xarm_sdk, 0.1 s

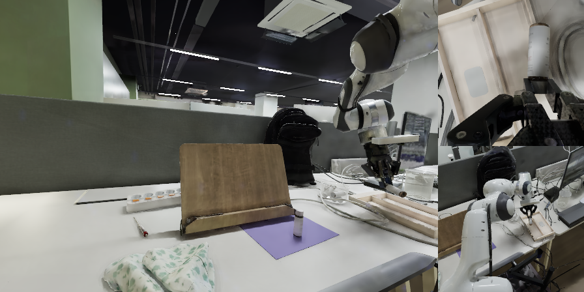R 413 -563 121, -33 0 -94, 45 88 -16, 22. Camera 51 311 305, 92 -39 -10, -38 -92 5
arm.set_servo_cartesian([412.8, -563.3, 121.5, -170.6, -17.0, 150.2])
arm.set_gripper_position(209)

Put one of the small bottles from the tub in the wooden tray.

arm.set_servo_cartesian([396.9, -567.5, 117.5, -170.4, -22.0, 157.0])
arm.set_gripper_position(0)
